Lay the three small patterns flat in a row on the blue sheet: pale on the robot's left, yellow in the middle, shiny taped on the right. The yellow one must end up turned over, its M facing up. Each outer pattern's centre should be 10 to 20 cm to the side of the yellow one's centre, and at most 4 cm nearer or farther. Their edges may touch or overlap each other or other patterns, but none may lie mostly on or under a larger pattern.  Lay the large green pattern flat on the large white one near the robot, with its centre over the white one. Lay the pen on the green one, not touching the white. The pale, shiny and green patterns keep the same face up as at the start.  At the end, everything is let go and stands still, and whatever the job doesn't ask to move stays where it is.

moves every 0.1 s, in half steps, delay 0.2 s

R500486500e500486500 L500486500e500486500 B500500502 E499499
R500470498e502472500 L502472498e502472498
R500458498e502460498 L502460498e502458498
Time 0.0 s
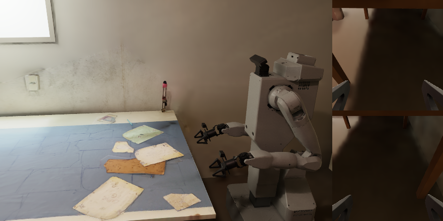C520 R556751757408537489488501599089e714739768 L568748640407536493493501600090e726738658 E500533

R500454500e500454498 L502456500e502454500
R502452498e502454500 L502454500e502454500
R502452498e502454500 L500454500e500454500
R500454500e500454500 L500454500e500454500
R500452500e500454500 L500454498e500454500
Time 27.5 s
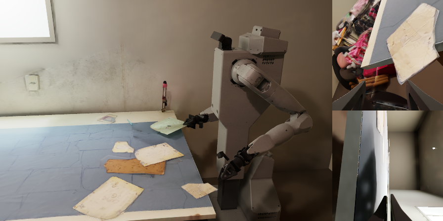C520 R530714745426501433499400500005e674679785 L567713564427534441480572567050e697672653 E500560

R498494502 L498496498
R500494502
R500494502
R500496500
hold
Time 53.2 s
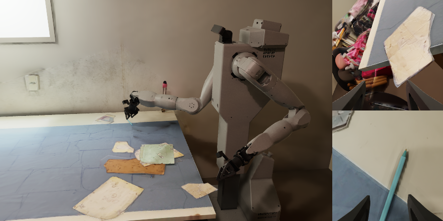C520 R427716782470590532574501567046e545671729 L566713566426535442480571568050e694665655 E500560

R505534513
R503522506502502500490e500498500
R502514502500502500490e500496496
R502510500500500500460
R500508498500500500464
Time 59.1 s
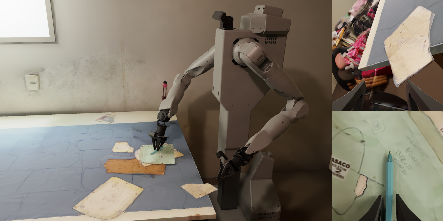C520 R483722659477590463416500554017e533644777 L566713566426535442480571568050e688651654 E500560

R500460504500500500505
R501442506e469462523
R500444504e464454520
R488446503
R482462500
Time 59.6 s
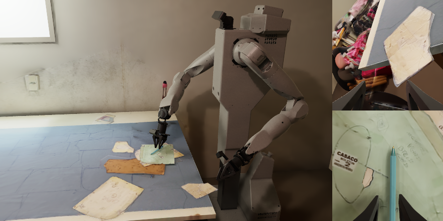C520 R486718660478591464416501554024e532642779 L566713566426535442480571568050e688651654 E500560

R496488502e489486505
R504500502e492490503
hold
R496494500
R496494502
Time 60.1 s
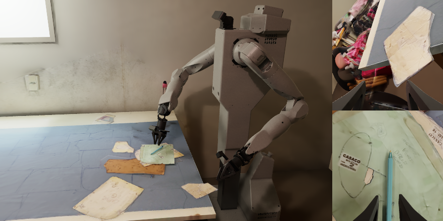C520 R485712661478591464415500553024e528637780 L566713566426535442480571568050e688651654 E500560

R498496502
hold
hold
hold
hold
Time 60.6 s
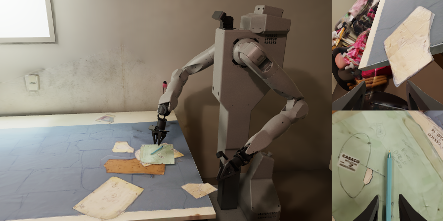C520 R484712661477590464416501554024e528637780 L566713566426535442480571568050e688651654 E500560

R500496500
R498496500
hold
hold
R502496498
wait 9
R482494500498502504500
R462490500493504505500
R423482502487508511495
R385476508484512518495e482474500
R360476512482516522491e485478492
R354478511480516522494
R360488508480516520492
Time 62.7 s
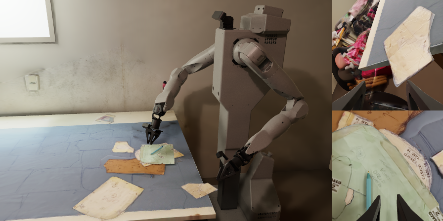C520 R469710660468584456419501559018e526635780 L566713566426535442480571568050e688651654 E500560

R367498506480516518495
R384512494480512516500e506520442
R392522493482510516500e510526427
R410544495484510514500
R426560494489510511500
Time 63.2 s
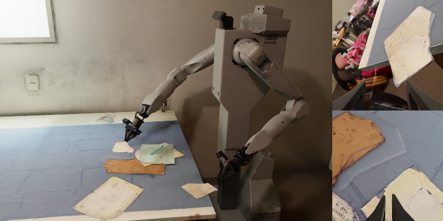C520 R432708664448567447429499570008e525635772 L566713566426535442480571568050e688651654 E500560

R450548493493506507500
R467526487495504506500
R488506485
R495498489
R501494492
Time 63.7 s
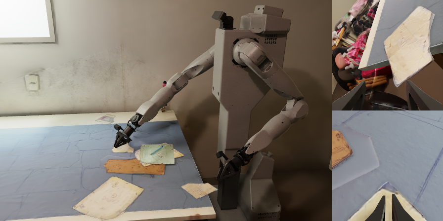C520 R417719664439558446434500575008e526639756 L566713566426535442480571568050e688651654 E500560

R501494494
R500494496
R498496498
R498496498
R500496498
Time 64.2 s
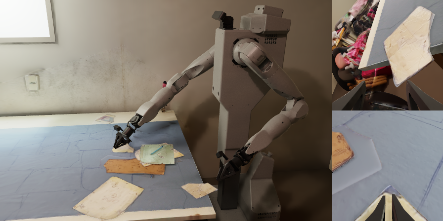C520 R417719663439558446434500575008e527639753 L566713566426535442480571568050e688651654 E500560

R500496500
hold
hold
hold
R500496500
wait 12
R500506500
R498516502
R502532504
R506538499
R514544497
R522548498
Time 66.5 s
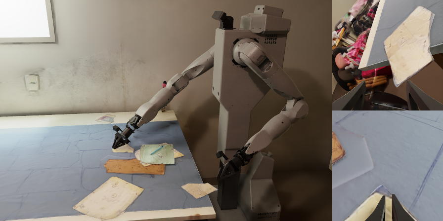C520 R415721665438557446434500575008e527639750 L566713566426535442480571568050e688651654 E500560

R519542508
R520544516503500494500
R515544530505502492500
R512542539507506493500
R509542551507508493500
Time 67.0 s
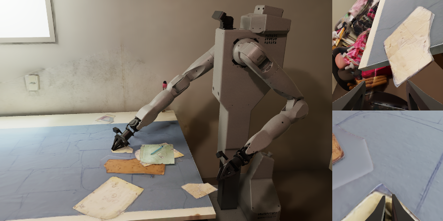C520 R414723664437553443433500575008e528640745 L566713566426535442480571568050e688651654 E500560

R508540559505508492500
R504538579507510491500
R500538595509512493500
R497538604509512493500
R497538606507514493500
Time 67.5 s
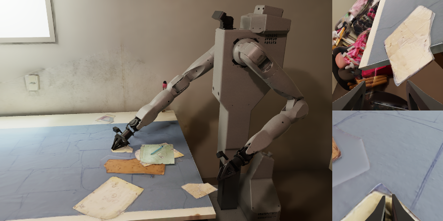C520 R413723665436552444435502576008e528640746 L566713566426535442480571568050e688651655 E500560

R501538603507514493500
R506538599507512493500
R518538594507510493500e525520567
R530538596507512493500e532524576
R549542592507510495500
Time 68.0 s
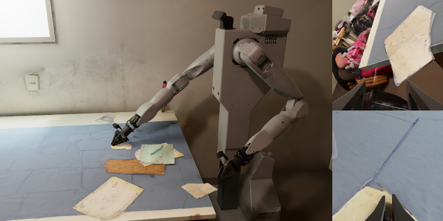C520 R410723682432553449441502580008e529641760 L566713566426535442480571568050e688651655 E500560

R560540583507508495500
R564542581507506493500
R566544583505506490500
R566544583505508490500
R568546584507508491500
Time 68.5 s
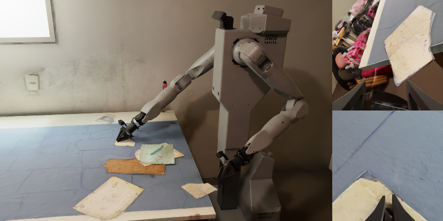C520 R417723697429552453446501584008e535645779 L566713566426535442480571568050e688651655 E500560

R572546576507506491500
R575546570505506490500
R582546559505504490500e554514560
R588544546507502489500e557514554
R593544534507500491500
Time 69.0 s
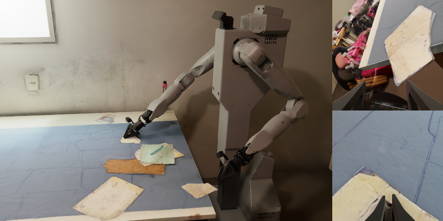C520 R427723710426552456450501586008e543645795 L566713566426535442480571568050e688651655 E500560

R596542526505500490500
R596542526505498488500
R596540526505498488500
R594540526505498490500
R594540524505498490500
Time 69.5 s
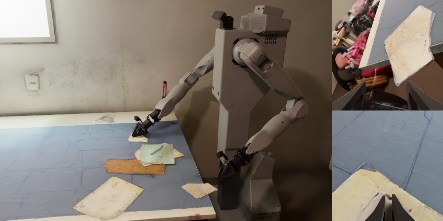C520 R442723715426552458451500587008e552647806 L566713566426535442480571568050e688651655 E500560

R594538524505498490500
R596538522505498488500e552504538
R596536524505498488500e555504536
R596538522505498490500
R596536522505498490500
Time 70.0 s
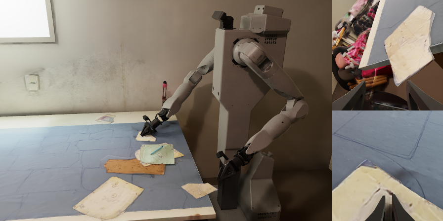C520 R457723718426552458450500587008e560646815 L566713566426535442480571568050e688651655 E500560

R594534524505498490500
R594534522503498490500
R592534522503498490500
R590532522505498490500
R590532522505498490500
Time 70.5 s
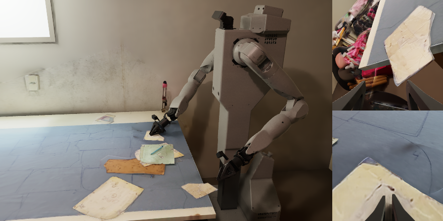C520 R472723721426552457450500587008e569645822 L566713566426535442480571568050e688651655 E500560

R588532521505498490500e547494527
R588532521505498490500e548494525
R569532517505498490500
R545532513505498488500
R529532511505498490500
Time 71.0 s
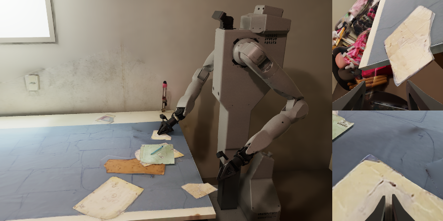C520 R486723723426552457449500586008e576643828 L566713566426535442480571568050e688651655 E500560

R529530511505498490500
R527530509505500490500
R527530511505500490500
R529530509505500490500
R529530509503498490500
R527530509503498490500
R549530513505498490500
R573530518505500490500
R588530521505498490500
R590530522503498490500
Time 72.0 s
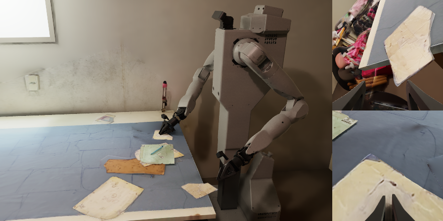C520 R489723724427552457449500586008e578642829 L566713566426535442480571568050e688651655 E500560

R586528523505498490500
R588528521505498490500
R588528521505498490500
R586528521505498490500
R584528521505498490500e542488519
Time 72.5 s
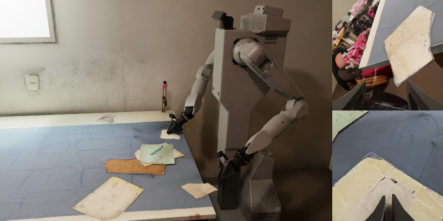C520 R503723727427552456448500586008e584639835 L566713566426535442480571568050e688651655 E500560

R582526521505498488500e542488519
R573528518503498488500
R559526516503498490500
R541526514505498490500
R533526512505498490500
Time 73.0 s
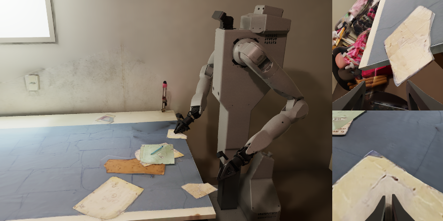C520 R515723729428552455448500585008e591637838 L566713566426535442480571568050e688651655 E500560

R529526511505500490500
R529526511505500490500
R529526511505500490500
R527526511505500490500
R529526511505500490500
R527526511505500490500
R531526515505500490500
R532526519505502490500
R539526530505504490500
R542524539505506490500
R544524545505508492500
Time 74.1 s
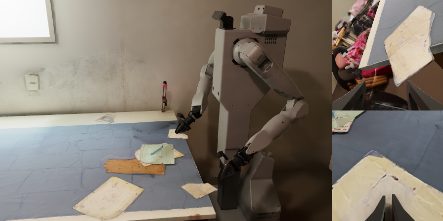C520 R517723730428552455448501585008e592636839 L566713566426535442480571568050e688651655 E500560

R539524546505508492500
R534524540505508490500
R531524533507506491500
R525524527507504493500
R522524520507502493500
